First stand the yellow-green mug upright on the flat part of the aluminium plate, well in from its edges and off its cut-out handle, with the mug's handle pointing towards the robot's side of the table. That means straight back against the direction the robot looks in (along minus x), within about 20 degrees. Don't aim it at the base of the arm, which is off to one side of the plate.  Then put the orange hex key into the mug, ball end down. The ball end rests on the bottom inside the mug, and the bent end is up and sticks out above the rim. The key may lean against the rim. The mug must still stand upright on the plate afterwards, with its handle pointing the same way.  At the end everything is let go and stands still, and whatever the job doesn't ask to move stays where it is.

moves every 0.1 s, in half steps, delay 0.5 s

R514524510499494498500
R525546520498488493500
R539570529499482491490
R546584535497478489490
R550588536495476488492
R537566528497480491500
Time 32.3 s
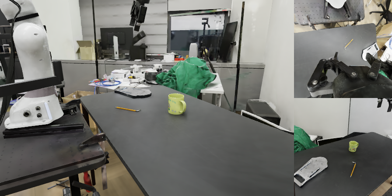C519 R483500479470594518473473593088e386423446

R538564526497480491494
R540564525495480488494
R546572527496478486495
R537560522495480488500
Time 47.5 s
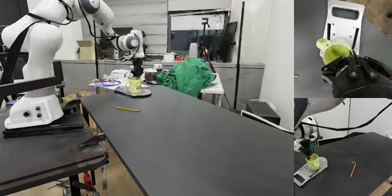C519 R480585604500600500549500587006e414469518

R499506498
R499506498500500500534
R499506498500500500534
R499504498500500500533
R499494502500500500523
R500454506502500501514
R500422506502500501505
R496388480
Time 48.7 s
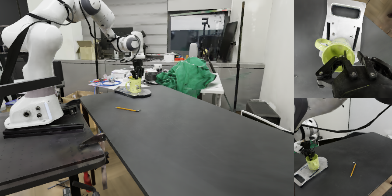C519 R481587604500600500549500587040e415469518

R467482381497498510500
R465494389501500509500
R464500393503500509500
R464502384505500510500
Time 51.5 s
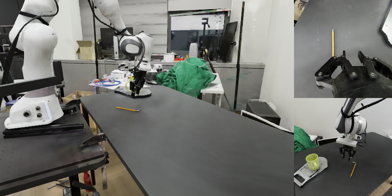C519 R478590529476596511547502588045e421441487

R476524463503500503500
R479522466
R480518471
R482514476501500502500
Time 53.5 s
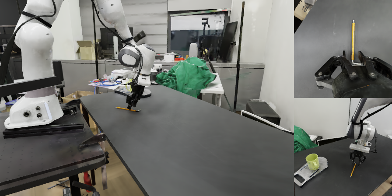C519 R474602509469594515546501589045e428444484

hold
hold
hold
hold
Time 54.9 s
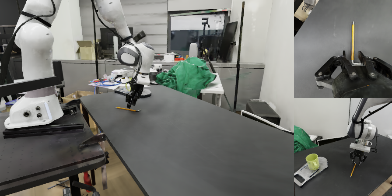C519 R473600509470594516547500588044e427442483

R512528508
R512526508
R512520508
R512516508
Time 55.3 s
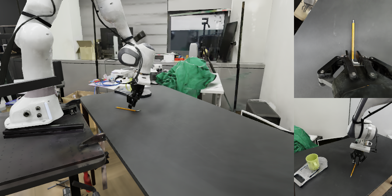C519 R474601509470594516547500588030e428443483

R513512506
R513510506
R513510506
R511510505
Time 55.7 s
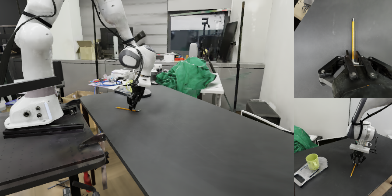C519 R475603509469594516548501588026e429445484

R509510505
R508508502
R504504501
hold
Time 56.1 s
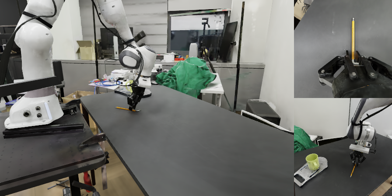C519 R475604509469594516548501588026e430445484

hold
hold
hold
hold
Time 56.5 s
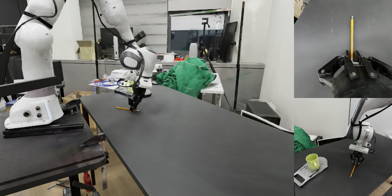C519 R476605510469594516548501588026e431446485

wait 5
R498496499502500501474
R498496499502500501474
R498496499502500501476
R498498501500500500486
R498498501500500500493
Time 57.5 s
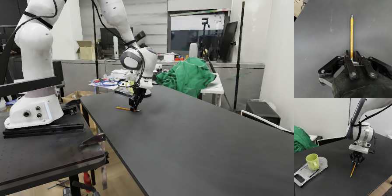C519 R476605510469594516548501588026e431447485

R498498501500500500493
R498496499500500500493
hold
hold
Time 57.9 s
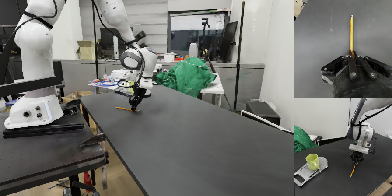C519 R476605510469594516548500588007e431447485

hold
R496500499
R497494497
R497488497
R498464499
R498442499
R507410519496496493493
R516388536492494485493
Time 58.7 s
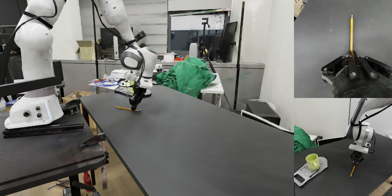C519 R476605510469594516548500588007e431446485

R523380568487488475493
R524382593485484468493
R525392608483482461493
R532402614482482457493
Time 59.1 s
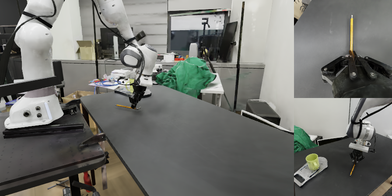C519 R477601511470594518548499588007e428444483

R538408616481482454493
R543410620483482453493
R548410623483482453493
R549410628484480451493
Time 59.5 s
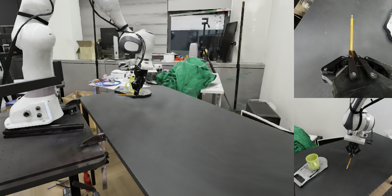C519 R481584522480597513541497591007e418436480

R546410631484480451493
R542412634484480451493
R537428624484482455493
R534444613486486458493
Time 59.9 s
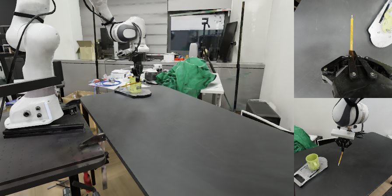C519 R484569539500600504531496595007e409432480

R535460605487488460493
R534478580489490469493
R533488583489490467493
R531490589490488465493
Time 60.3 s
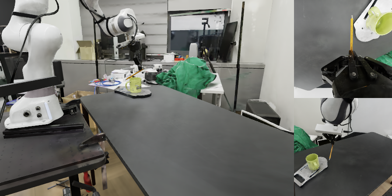C519 R487554558522598500519496598007e404432483

R529490597490488464493
R524494585493490469493
R522498580492490470493
R522500572494490471493
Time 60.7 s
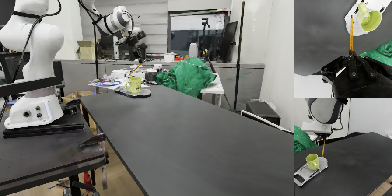C519 R489547571537593499511496599007e402433487

R521500567496492474493
R520502563497492476493
R518502558496492478493
R517502553498492480493
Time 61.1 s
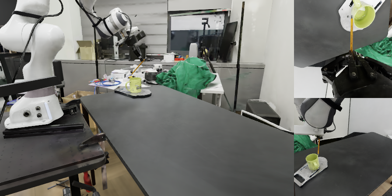C519 R490545581548588499506498600007e400436493

R516502551498492480493
R514502550498492480493
R513502552500492481493
R512502550499492483493
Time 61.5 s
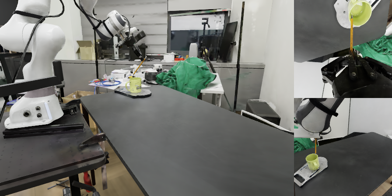C519 R491545587555584499503499600007e399439497

R512502543500494485493
R512502537500494487493
R510502535500494487493
R509502532500494487493
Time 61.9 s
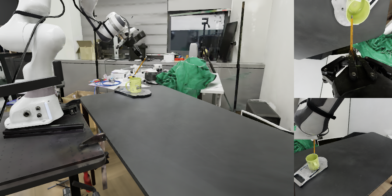C519 R492545590558581500501500600007e398440500

R507502531500494487493
R506504527500496492493
R504504520
R505502510
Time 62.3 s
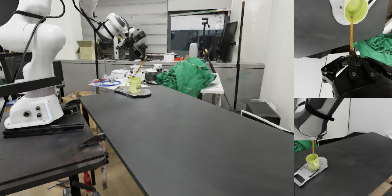C519 R492545592560580500500500600007e398442501

R506498502
R502498499
R499496496
R497498497
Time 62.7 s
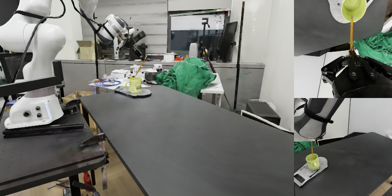C519 R493545595563578501498500600007e397443503

R495500496
R495500496
R495500496
R495500496
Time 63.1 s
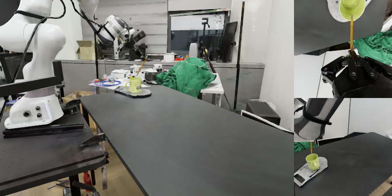C519 R494545596564577502498500600007e397444505

R495500496
R495500496
R491516495
R487534496
R480562496
R476586497
R482574499
R485574502
R489566503
R489562503
R493548502
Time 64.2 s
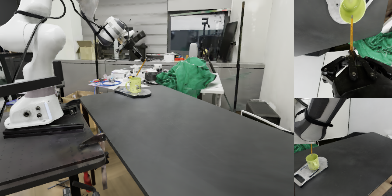C519 R492549596564577502498500600007e397445505

R494542500
R496536501
R496532501
R498532501
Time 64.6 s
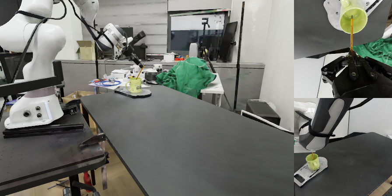C519 R489559595563578502498500600007e396448509

R498528499
R498526499
R500526500
R500526500
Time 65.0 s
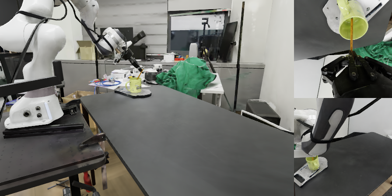C519 R487565595563578502498500600007e396451511

R500522500
R502516499
R504510499
R504508499
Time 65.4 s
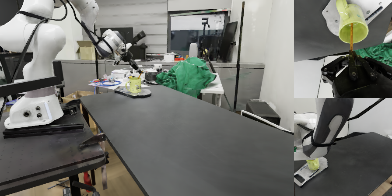C519 R486568596563578502498500600007e396452512

R504506499
R504506499
R504506499
R504504501
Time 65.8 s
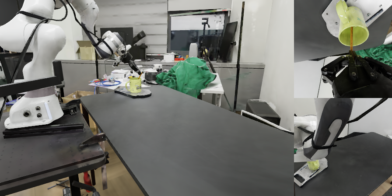C519 R486570595563578502498500600007e396453513

hold
hold
hold
hold
hold
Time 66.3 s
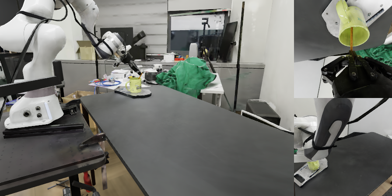C519 R486571595563577502498500600007e395453514

R501498502500500500523
R501498502500500500523
R501500502500500500522
R500500500500500500513
hold
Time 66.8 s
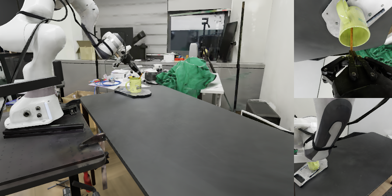C519 R486571595564577502498500600007e395454514

hold
hold
hold
hold
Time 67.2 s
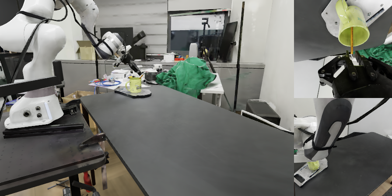C519 R486571596564577502497500600028e395454514

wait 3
R485484500498500499510
R473466500498500499510
R459432498498500499530
R448400492498502499522
R454374486498502499540
R461364478498502501537
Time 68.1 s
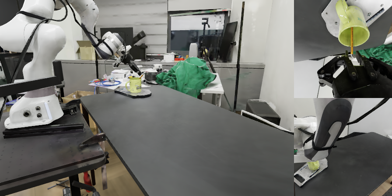C519 R486571596564577502497500600031e395453514

R471400470497500503528
R479440466494500505519
R483478466494500506510
R486496471493498504500
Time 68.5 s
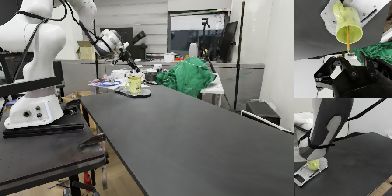C519 R483564599565576503497499600055e393451512

R487500475494498505500
R487498479494498505500
R488494484
R489492488
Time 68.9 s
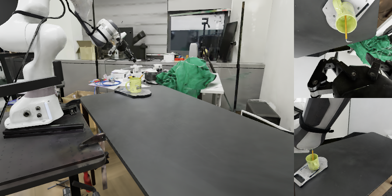C519 R480549599565576503498497600087e391444505

R490494493
R493498496
R496500499
hold
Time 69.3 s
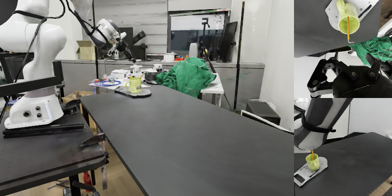C519 R480550597565576502498499600088e391443504

R501504502
R501504502
R501504502
R503504503
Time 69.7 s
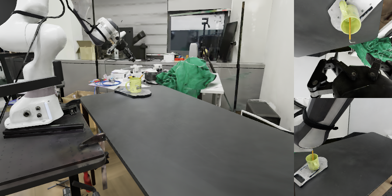C519 R478548595564577502497500600088e391441502

R503504503
R503502503
R503502503
R503502503
R503502503
R503502503
R503502503
R503502503
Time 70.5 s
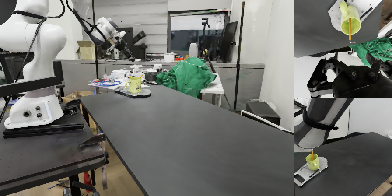C519 R478548595564577502497500600088e391441502

R503502503
R503500505
R503500505
R503498505
R503498505
hold
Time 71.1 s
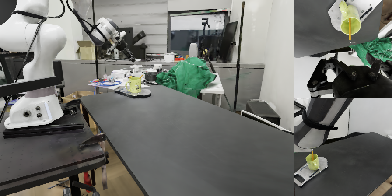C519 R478549595564577501498500600088e391441502

done
